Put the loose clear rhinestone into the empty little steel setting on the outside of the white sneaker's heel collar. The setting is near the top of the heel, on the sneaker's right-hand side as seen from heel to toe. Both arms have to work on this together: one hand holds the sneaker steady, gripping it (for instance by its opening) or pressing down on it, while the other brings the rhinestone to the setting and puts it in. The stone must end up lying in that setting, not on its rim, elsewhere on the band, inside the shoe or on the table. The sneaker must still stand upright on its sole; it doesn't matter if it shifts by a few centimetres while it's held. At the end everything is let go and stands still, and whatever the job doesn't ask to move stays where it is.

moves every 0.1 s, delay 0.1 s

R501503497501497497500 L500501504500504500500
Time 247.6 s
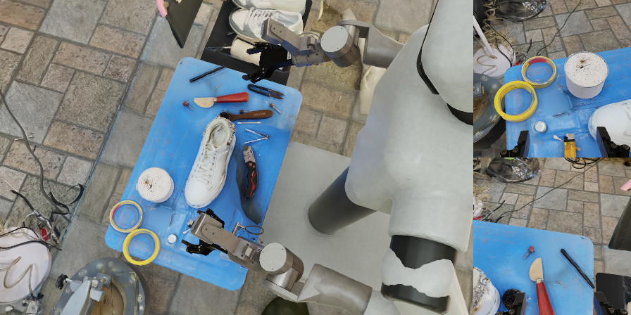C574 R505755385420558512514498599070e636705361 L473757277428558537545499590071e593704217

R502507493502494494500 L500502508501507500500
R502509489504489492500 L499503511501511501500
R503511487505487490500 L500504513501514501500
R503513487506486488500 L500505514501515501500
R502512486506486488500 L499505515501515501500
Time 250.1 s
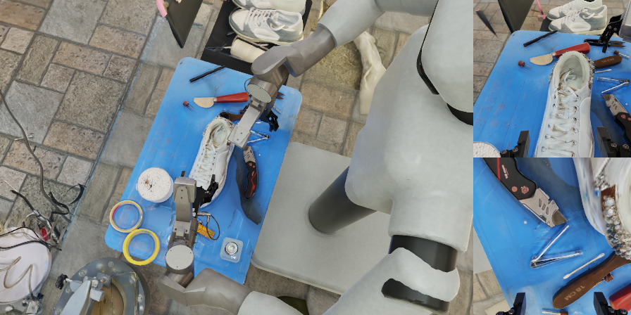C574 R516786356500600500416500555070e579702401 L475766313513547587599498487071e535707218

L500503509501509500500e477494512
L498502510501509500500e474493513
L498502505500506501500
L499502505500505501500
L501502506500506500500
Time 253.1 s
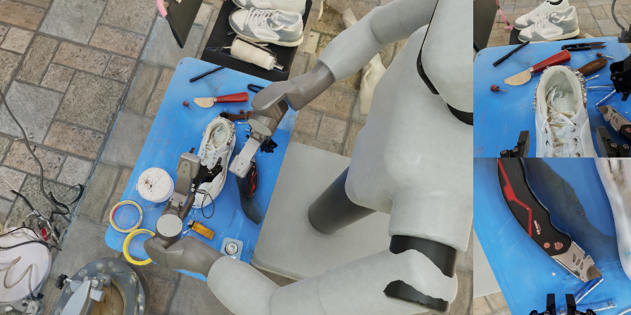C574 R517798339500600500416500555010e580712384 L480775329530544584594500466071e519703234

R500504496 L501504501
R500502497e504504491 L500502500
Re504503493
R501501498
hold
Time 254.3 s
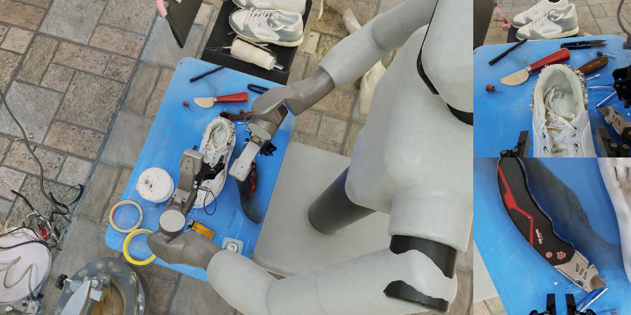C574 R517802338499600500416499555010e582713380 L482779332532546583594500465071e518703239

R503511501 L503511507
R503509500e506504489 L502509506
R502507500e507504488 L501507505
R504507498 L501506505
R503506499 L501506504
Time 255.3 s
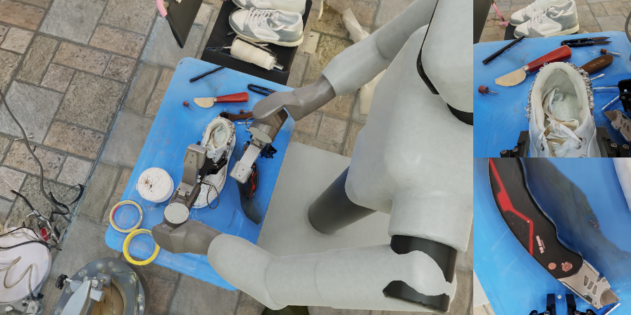C574 R517808339499600500416499555010e584715375 L483784336532546583594500465071e517703248

R503501499
R503501500
R503501500
R502501500
R502501500
R502501500
R502501500
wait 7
R501502501500499499495 L500500500500500500495
R501503501500499499495 L500500500500500500495
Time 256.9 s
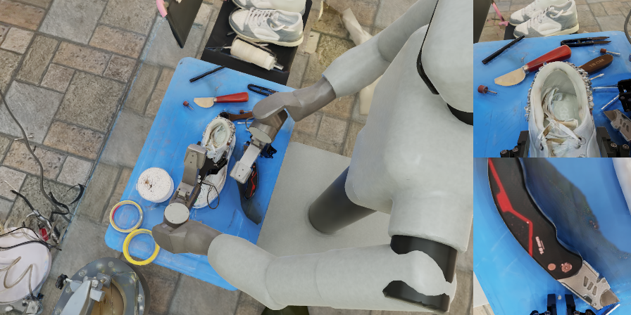C574 R518808338500600499416500555005e585715374 L483785336532546583594499465069e517703248

R500502501501500500495 L500500500500500500490
L500500500500500500490
L500500500500500500490
L500500500500500500490
R500501501500500500505 L500500500500500500490
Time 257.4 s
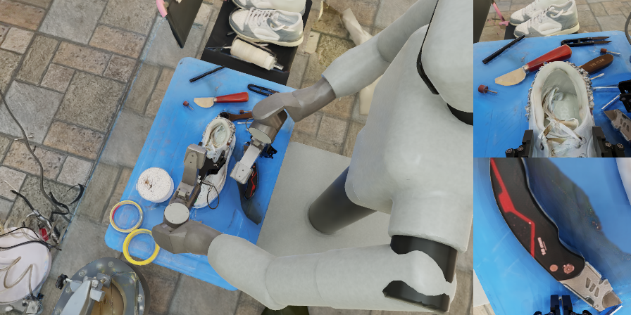C574 R518808338500600500416500555003e585715374 L483785336532546583594499465061e517703248

L500500500500500500490
L500500500500500500490
L500500500500500500495
L500500500500500500495
L500500500500500500495
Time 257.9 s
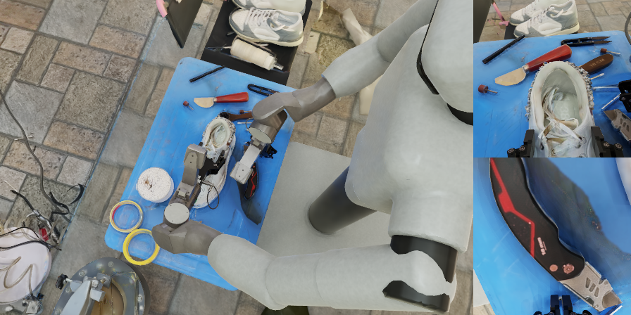C574 R518808338500600499416500555003e585715374 L483785336532546583594499465059e517703248

L500500500500500500505
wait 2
R500494501
R500488501
R494478506499496501500
R489471512499492502500
R484469519499489503500
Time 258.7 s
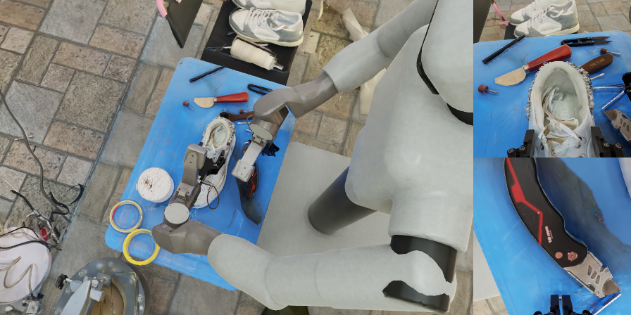C574 R518802341501600498414502551003e584713380 L483785336532546583594499465059e517703248

R482470520498487503500
R480471524497486502500
R479471526497484502500
R479471528497484503500
R479471528497484503500e484473537
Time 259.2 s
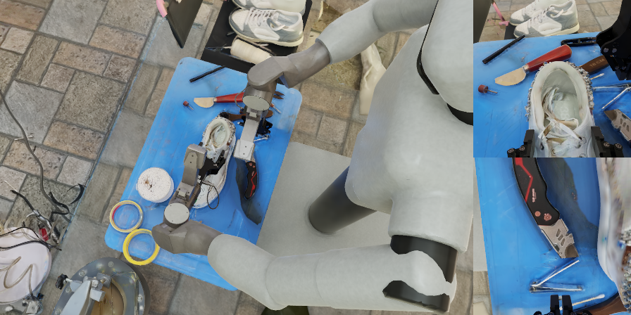C574 R512788351501600492403503526003e580706394 L483785336532546583594499465059e517703248

R479471529497484503500e482470537
R476470533498483504500
R478470530497483503500
R479471529497484502500
R485482519499491502500e489480515
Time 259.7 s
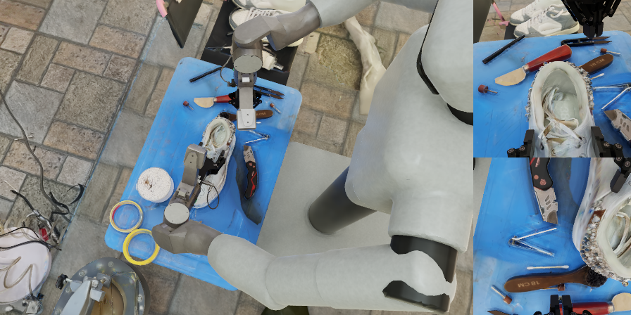C574 R504775364502599485400502495003e575696406 L483785336532546583594499465059e517703248

R491492508e493487510
R497498503
R497498500
R497498500
R498498500
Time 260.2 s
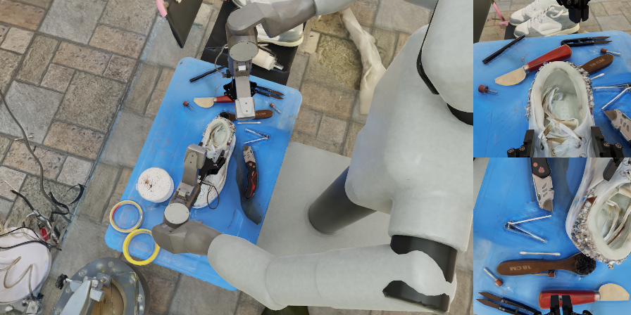C574 R502774366501599485400500493003e573692409 L483785336532546583594499465059e517703248

R498498500
hold
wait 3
R494502497
R487503495
R480505493
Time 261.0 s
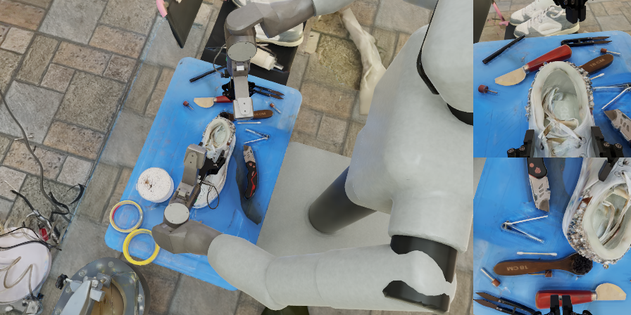C574 R499774365501599485400500493003e570692408 L483785336532546583594499465059e517703248

R478505493e474491494
R482504495e477488498
R484503500
R487504498
R489505496
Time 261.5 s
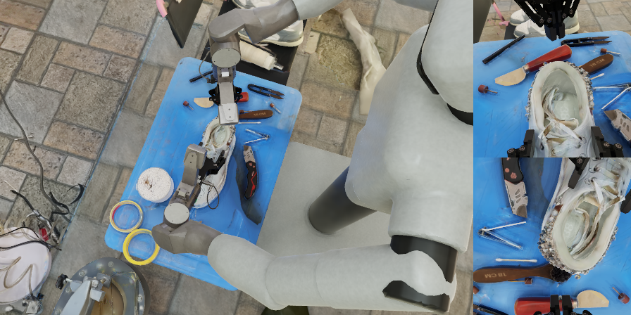C574 R491776362501599485400500493003e561689405 L483785336532546583594499465059e517703248

R491504498e487491498
R494502499e488489502
R495502502
R495504501
R495506499
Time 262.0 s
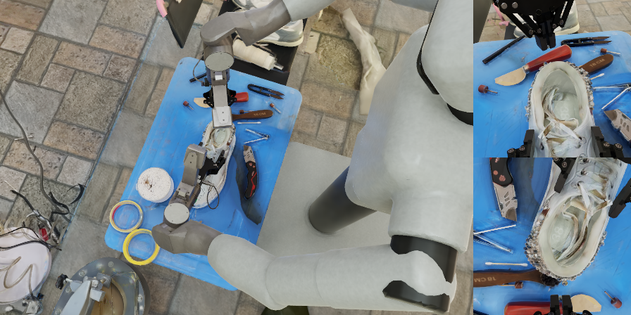C574 R488778361501599485400500493003e557687404 L483785336532546583594499465059e517703248

R495506498e491494498
R497504499e491492500
R498501502
R499500502
hold
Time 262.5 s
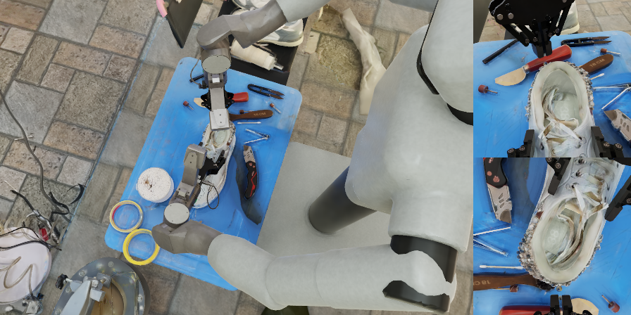C574 R486779360501599485400500493003e555686403 L483785336532546583594499465059e517703248

hold
R500502500
R500503500
R501505499
R501507498
R502507498
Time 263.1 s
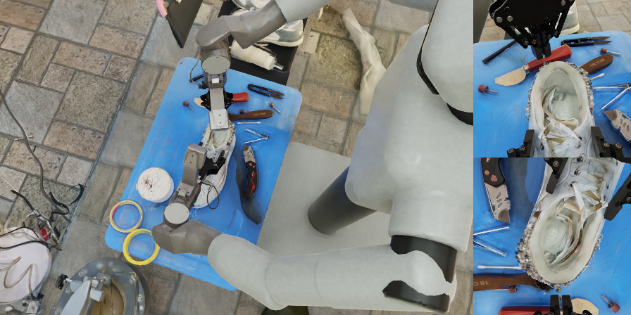C574 R486781360501599485400500493003e554686403 L483785336532546583594499465059e517703248

R501506499e495495501
R501504500e495493502
R500502502
hold
hold
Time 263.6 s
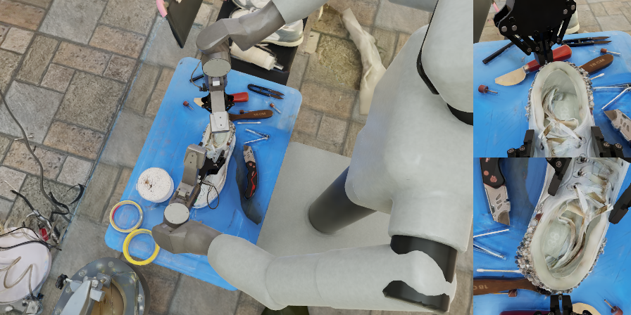C574 R487782360501599485400500493003e553685403 L483785336532546583594499465059e517703248

hold
hold
R500500500500500500514
R500500500500500500506
hold
hold
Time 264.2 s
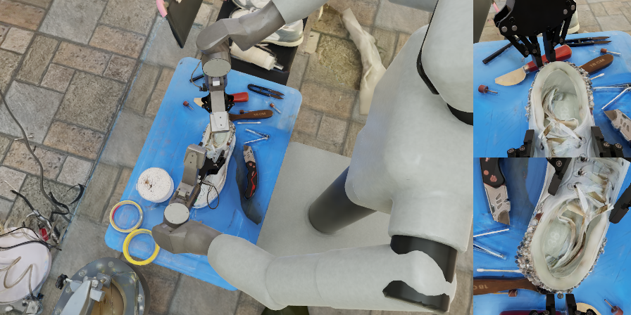C574 R487782360501599485400500493009e553685403 L483785336532546583594499465059e517703248

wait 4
R500499500
R500497500
R500495501
R499490503 L500500500500500500514
R499485505 L500500500500500500512
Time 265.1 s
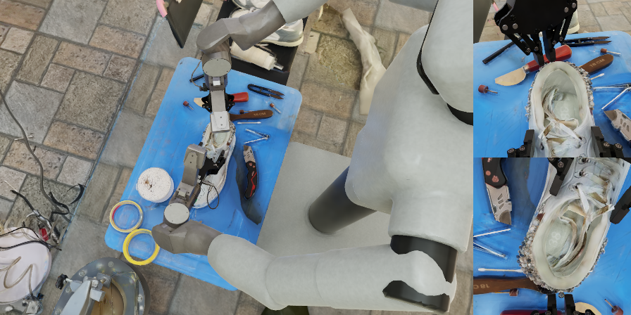C574 R487781360501599485400500493008e553684404 L483785336532546583594499465061e517703248

R498483507500501500522e498485510 L500500500500500500509
R497483508500501500522e498484511
R497482510501500501515 L500497499
R498482509 L499494498
R499483508 L497488495
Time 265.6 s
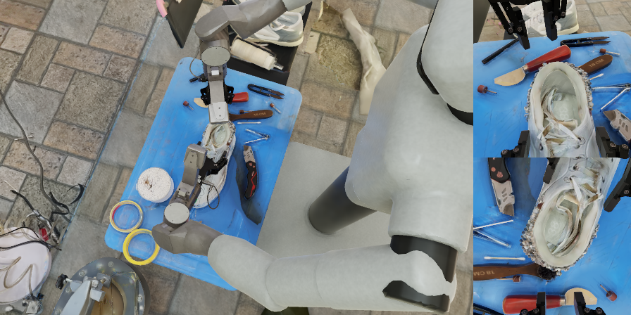C574 R487773364501599485400500493029e553678408 L483784336532546583593499465069e517703245

R498483508 L496483494
R498489505e498487506 L495479490
R498495502e496488504 L495480489
R499498503 L495484490
R500498501 L496487492
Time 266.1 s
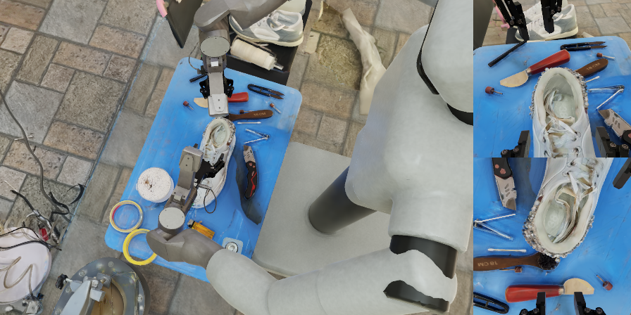C574 R486769365501599485400500494029e553675410 L481776331532546583594499465069e517702236

L497488493e496493486
L497490494e496493487
L497493494
Re496492501 L497493496
Re495491501 L497493496
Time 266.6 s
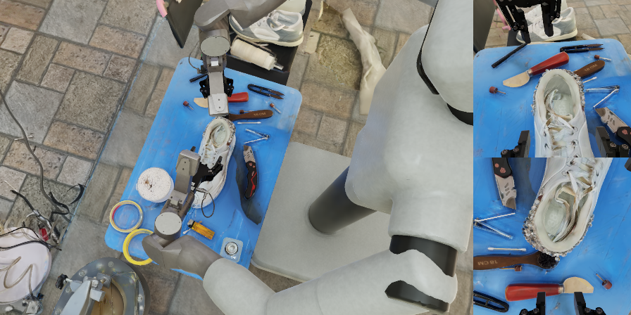C574 R487769365501599484400500494029e553674410 L480772328532546583594499465069e517701231

R499500502 L497492496
L497492496
L498495498
L499498499
hold
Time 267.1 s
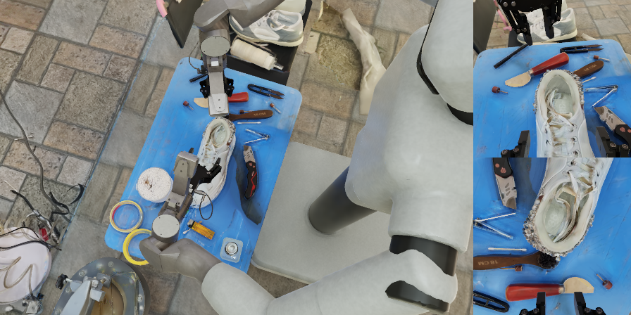C574 R486769365501599485400500494029e552672410 L480770327532546583594499465069e517700229

hold
hold
hold
hold
hold
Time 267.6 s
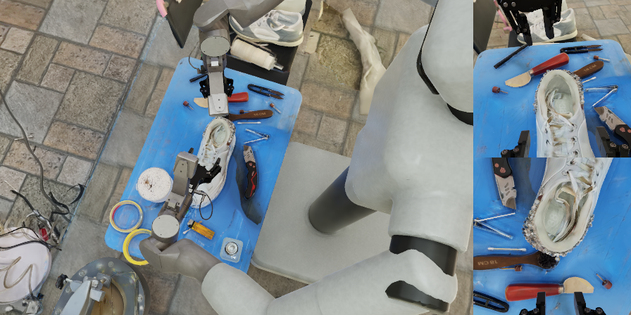C574 R486769366501599485400500494029e552672410 L479770327532546583594499465069e517700229

hold
hold
hold
hold
hold
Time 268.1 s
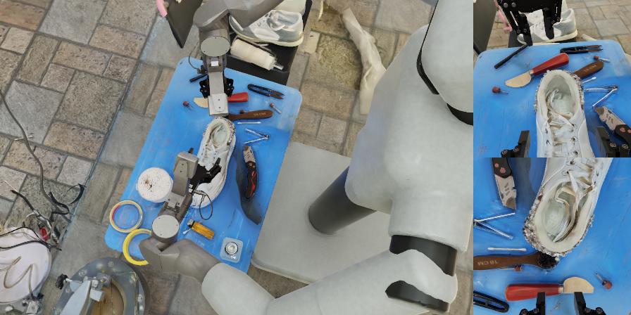C574 R486769366501599485400500494029e552672410 L479770327532546583594499465069e517700229

hold
hold
hold
hold
hold
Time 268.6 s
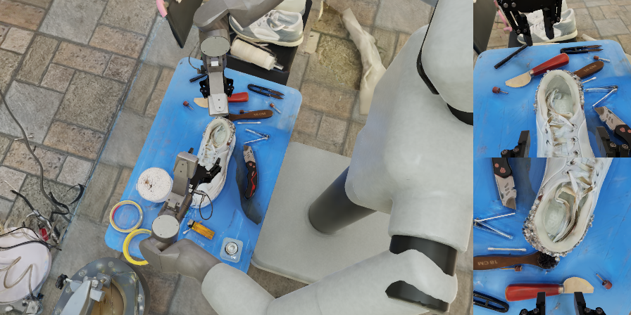C574 R486769365501599485400500494029e552672410 L479770327532546583594499465069e517700229

done
